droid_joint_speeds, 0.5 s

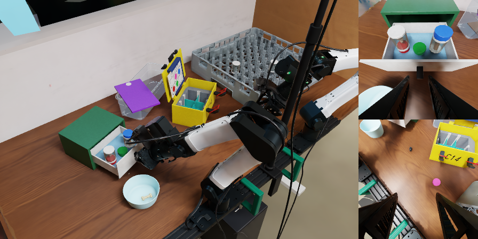R joints 64 41 40 -51 9 11, 127 -73 176, 43 46 -78, 73 -68 0, 69. L joints 17 63 19 1 0 -1, 287 343 87, 71 23 -67, 31 -95 -1, 33. Camera -356 698 881, 58 -48 -66, -63 -77 0

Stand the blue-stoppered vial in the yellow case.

[0.00, 0.00, 0.00, 0.00, 0.00, 0.00, 0.28, 0.01, 0.17, 0.73, -0.91, 0.02, 0.02, 0.38]
